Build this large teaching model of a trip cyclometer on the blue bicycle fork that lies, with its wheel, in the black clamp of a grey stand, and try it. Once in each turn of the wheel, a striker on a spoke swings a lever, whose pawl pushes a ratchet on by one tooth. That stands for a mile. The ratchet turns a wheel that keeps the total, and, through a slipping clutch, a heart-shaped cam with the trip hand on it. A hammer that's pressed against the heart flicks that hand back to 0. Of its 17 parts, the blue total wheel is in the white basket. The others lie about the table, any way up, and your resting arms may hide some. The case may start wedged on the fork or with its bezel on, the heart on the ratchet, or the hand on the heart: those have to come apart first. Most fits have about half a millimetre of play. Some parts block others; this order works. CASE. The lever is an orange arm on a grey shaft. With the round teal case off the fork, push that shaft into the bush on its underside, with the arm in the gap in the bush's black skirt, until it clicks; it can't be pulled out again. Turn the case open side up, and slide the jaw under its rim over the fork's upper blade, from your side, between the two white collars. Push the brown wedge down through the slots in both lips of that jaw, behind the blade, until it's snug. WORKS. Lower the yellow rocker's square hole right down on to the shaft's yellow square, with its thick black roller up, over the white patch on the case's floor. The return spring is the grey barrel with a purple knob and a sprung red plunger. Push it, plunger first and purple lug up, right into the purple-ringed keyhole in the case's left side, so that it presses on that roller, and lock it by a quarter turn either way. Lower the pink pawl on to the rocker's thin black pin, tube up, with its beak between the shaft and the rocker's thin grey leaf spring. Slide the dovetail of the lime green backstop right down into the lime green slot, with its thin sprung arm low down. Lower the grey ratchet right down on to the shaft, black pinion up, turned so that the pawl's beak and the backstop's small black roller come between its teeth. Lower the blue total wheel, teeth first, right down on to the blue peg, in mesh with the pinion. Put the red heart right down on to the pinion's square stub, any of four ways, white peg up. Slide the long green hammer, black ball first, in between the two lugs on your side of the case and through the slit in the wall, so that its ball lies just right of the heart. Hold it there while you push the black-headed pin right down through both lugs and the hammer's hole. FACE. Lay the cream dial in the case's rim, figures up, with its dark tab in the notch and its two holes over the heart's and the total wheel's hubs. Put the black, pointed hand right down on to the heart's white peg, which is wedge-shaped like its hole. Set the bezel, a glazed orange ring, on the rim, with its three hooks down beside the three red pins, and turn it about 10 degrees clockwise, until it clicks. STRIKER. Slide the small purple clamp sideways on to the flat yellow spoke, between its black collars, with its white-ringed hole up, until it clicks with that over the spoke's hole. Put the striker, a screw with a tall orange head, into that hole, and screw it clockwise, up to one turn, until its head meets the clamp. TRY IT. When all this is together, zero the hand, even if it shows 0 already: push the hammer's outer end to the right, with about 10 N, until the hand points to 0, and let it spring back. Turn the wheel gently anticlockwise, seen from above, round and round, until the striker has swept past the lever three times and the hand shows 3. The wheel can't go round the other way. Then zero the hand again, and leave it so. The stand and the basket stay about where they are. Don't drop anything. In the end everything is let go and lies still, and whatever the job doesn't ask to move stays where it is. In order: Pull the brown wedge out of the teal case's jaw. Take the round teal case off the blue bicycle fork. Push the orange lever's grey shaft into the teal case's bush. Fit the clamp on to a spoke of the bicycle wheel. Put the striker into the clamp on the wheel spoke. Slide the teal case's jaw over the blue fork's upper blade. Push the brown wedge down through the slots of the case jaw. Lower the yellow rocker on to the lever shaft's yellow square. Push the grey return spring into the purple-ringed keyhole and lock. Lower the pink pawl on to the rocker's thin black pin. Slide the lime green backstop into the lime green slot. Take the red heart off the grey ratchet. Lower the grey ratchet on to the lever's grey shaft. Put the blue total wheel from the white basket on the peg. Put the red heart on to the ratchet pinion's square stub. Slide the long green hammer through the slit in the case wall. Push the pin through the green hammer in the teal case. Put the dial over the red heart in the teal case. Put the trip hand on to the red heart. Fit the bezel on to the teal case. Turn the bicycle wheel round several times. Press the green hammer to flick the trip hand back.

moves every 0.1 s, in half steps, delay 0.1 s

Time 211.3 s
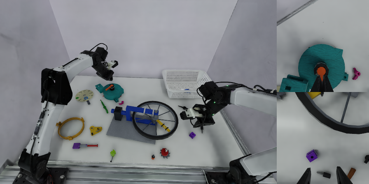C541 R575645353476596511488486598041 L457635437530587539579500439000

R520530480494452466500
R520530480491452467500
R521530478491452467500
R517520483493464474500
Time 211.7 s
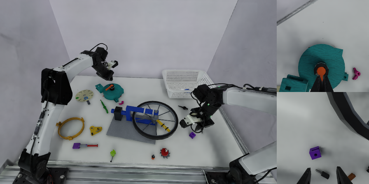C541 R577650351488599504465492593041 L457635437530587539579500439000

R516518485494474481500
R515516489495482485500
R513520488496486488500
R511524487493486489500
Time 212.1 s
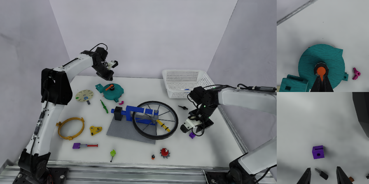C541 R578652351496600502453496588041 L457635437530587539579500439000

R511526487495488490500
R511528487495488490500
R510530485495490490500
R511526483495492492500
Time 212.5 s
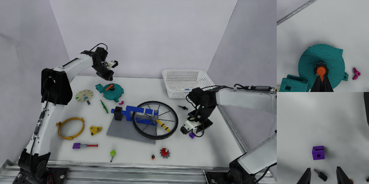C541 R579654351498600501449498586041 L457635437530587539579500439000

R509520482494494493500
R510516485496496494500
R508514484496496494500
R511514483494496493500
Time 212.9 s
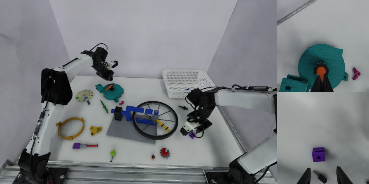C541 R579655351499600501447498585041 L457635437530587539579500439000

R509514482494498493500
R508512484493498495500
R507508488
R505502493
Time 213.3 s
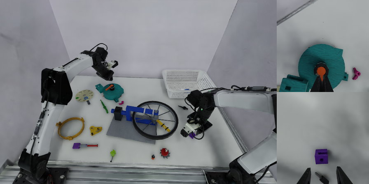C541 R580657349501600499446501584041 L457635437530587539579500439000

R504500495
R501500496
R501500496
R501500496
R501500496
R501500496
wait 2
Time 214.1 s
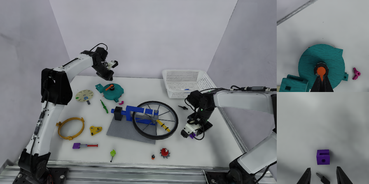C541 R580657349501600499446502584041 L457635437530587539579500439000

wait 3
R502510501502498501500
R503520503
R505530504502494501500
R502534511504494501500
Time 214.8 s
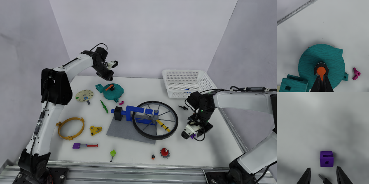C541 R581658347502600496445504584041 L457635437530587539579500439000

R498524516507494503500
R497514520509496504500
R494506521509498504500
R496506516507500503500
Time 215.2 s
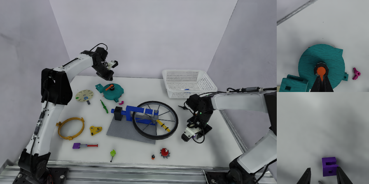C541 R581662347502600496443505582041 L457635437530587539579500439000

R498508512506500502500
R500510511
R501514509
R502516507
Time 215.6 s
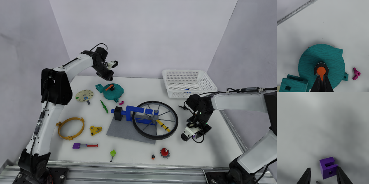C541 R580662348501600498443503582041 L457635437530587539579500439000

R502520505
R504522501
R505522498
R504518501
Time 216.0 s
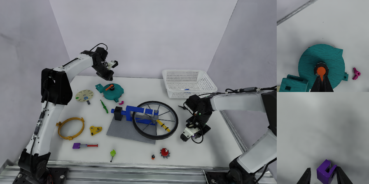C541 R580664348502600497443503582041 L457635437530587539579500439000

R499512515506502502500
R496512516507502503500
R496512516507502503500
R497510514507502503500
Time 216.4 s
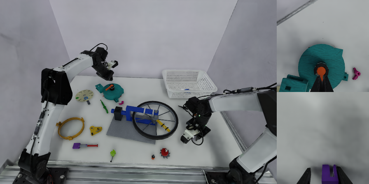C541 R581667347502600496443505582041 L457635437530587539579500439000

R496504516507500503500
R496502516506502502500
R496502516506502502500
R496502516506502502500
R496502516506500502500
R497502514
R498502512
R498502512
R498502512
R498502512
R498502512
R498502512
R498502512
R498502512
R498502512
R498494512
R497486514
R498478512
R497470514506502502500
R496462516506502502500
R496454516505502504500
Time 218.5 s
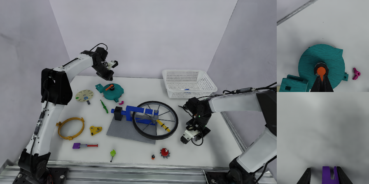C541 R581667347502600496443504582041 L457635437530587539579500439000

R498458512
R499464508
R500472504
R500474504
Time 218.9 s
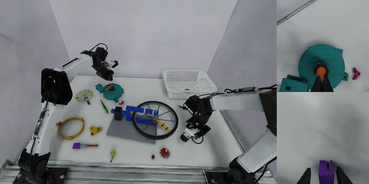C541 R581664348502600497443503582041 L457635437530587539579500439000

R500474506
R499474508
R499478508
R499484504
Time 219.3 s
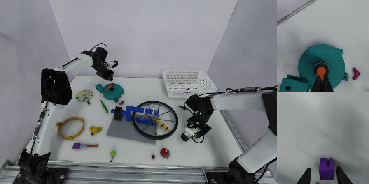C541 R581663349502600498443502582041 L457635437530587539579500439000

R500494500
hold
hold
hold
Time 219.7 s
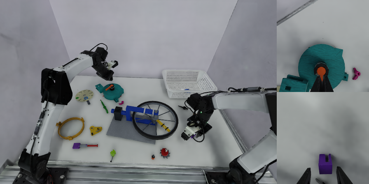C541 R581661349501600498443502582041 L457635437530587539579500439000

hold
R497506501
R497510501
R499512502
R499516502
R497520501
R498522499
R499526497
R500530496
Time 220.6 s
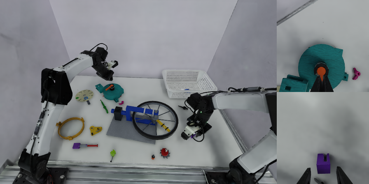C541 R581661350501600500443501582041 L457635437530587539579500439000

R501532492
R502534490
R502534488
R502536488
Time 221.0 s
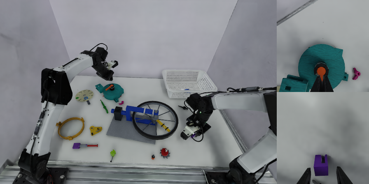C541 R580662350500600501443500582041 L457635437530587539579500439000

R502536488
R502536488
R502530488
R502526488
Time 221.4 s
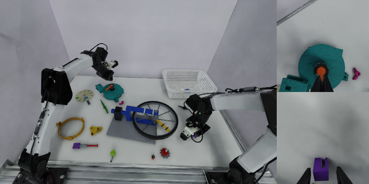C541 R580664350501600500443500582041 L457635437530587539579500439000

R502524488
R503524486
R503524486
R502520488
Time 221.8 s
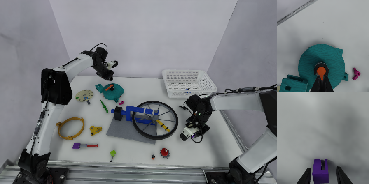C541 R580665350501600500443500582041 L457635437530587539579500439000

R500512494
hold
hold
hold
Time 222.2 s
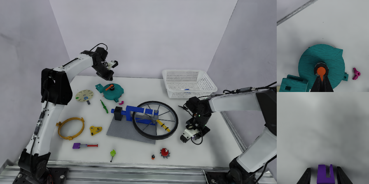C541 R581667349501600498443502582041 L457635437530587539579500439000

R500500500500500500460
R501500498500500500460
R502500494498500499475
R503500493496498499481
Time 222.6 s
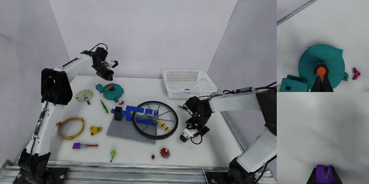C541 R580667350501600500443500582020 L457635437530587539579500439000

R503500493498500499481
R503500493498500499481
R503500493
R503500493
R503500493
R503500493
R505500493
R505500493
R503500493
R503500493
R503500493
R503500493
R502500494
R502500494
R502500494
R502500494496500499524
R502500494496500499524
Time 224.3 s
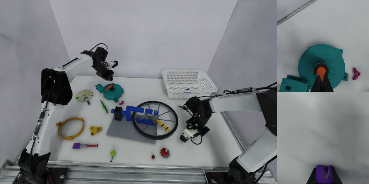C541 R580667350500600500443500582021 L457635437530587539579500439000

R502500494496500499522
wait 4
R501480498
R500458500
R500438500
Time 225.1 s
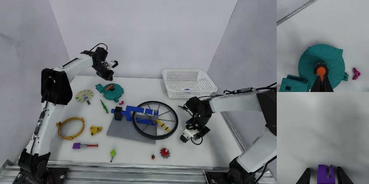C541 R581667348501600498443502582043 L457635437530587539579500439000

R496418511
R488428525511500504500
R488446525511500504500
R490468522509500504500
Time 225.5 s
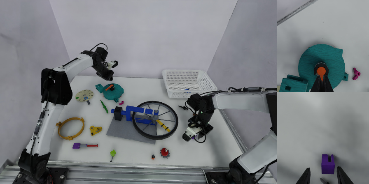C541 R582660346503600495443506582043 L457635437530587539579500439000

R491476524509500504500
R489478530513500505500
R487478534513500505500
R486480531513500505500
